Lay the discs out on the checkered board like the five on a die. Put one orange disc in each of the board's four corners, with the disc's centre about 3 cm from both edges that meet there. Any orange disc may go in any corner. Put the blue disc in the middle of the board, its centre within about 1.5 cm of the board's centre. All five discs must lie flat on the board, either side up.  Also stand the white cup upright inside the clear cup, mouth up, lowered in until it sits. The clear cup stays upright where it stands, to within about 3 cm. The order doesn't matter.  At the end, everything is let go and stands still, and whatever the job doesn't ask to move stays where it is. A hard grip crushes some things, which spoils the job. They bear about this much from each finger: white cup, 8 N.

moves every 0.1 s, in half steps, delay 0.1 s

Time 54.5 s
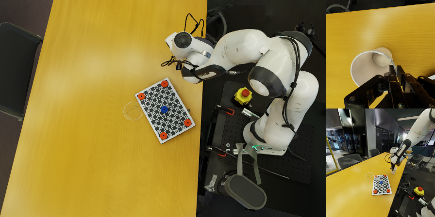C573 R524832419504597523485524404007e590693347

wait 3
R500500504505500498500
R502500510512500499500
R501498516517500497500
R501496516521502499500
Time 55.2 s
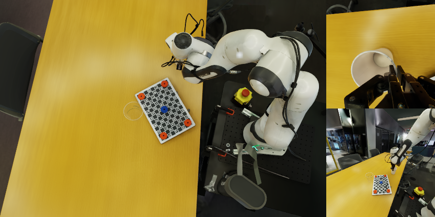C573 R525831420504596527487527405007e590693347

R498492517523502498500
R498488517525502499500
R497476516525502499500
R497466516525504499500
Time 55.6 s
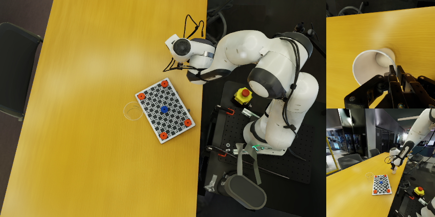C573 R526830422506593536488536408007e590692346

R497446514522504500500
R501430512521504499500
R496410498514504498500
R492398485510506498500
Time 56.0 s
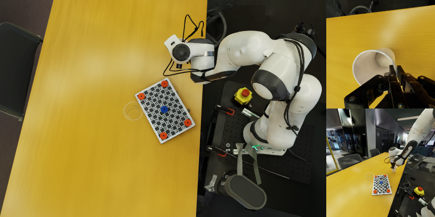C573 R524823424506589545488546412007e594690343

R477410460507504499500
R465428440
R460448432
R457464423501506498500
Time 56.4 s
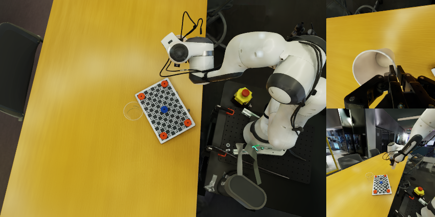C573 R520810418505588548489548413007e601687340

R454468422501508498500
R454470426501508498500
R448466428501508498500
R445464431501508498500
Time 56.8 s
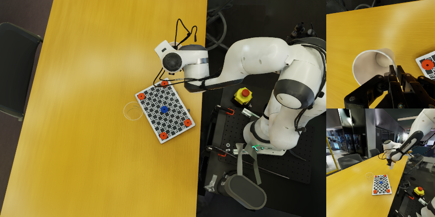C573 R513807406505588547490548413007e603686337

R446464433501508498500
R445466431501508498500
R444468428501508498500
R445470431501508498500
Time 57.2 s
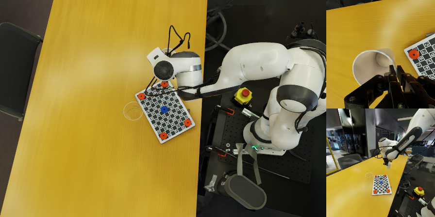C573 R506803396505588547490547412007e603686335

R442476427500508500500
R440480426500508500500
R439488428501508498500
R436494426499508497500
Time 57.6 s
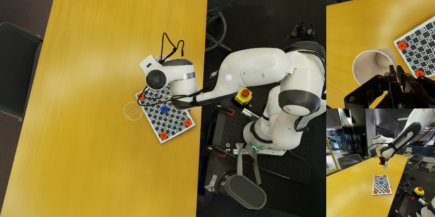C573 R499798384504589546489546412007e601686333

R432502425499508497500
R433504427499510497500
R431508426499510497500
R430508424499508497500
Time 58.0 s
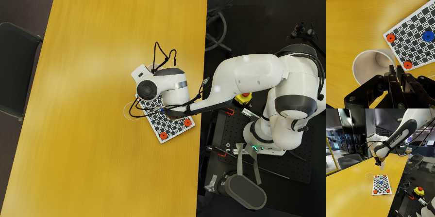C573 R491797372504589545489545411007e596688330

R432508425499508497500
R431508422499508497500
R432508420499508497500
R434510425499508497500
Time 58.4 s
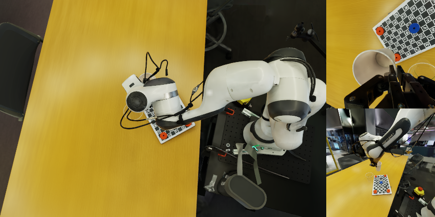C573 R482798360504590543489543411007e590690328

R433510423499510497500
R436510426499510497500
R445510440499510497500
R450510447499508497500
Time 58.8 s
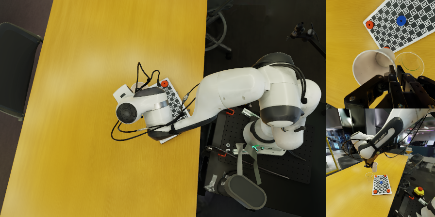C573 R475798350504591542489542410007e584692326

R458510455499508497500
R462508459499508497500
R467508462499508497500
R472508466499508497500
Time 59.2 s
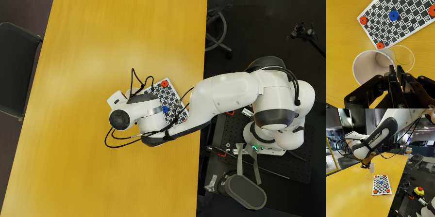C573 R470798344503591541489541410007e580695324

R476508471499508497500
R477508473499508497500
R479508474499508497500
R480508472499508497500
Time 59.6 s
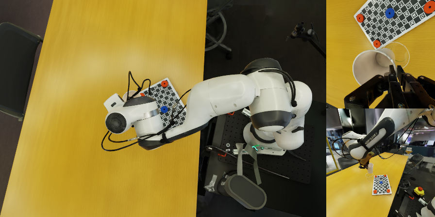C573 R468798342503591540489541409007e579696324

R482508473499508497500
R486508478499508497500
R488508483501508498500
R491508487502508496500
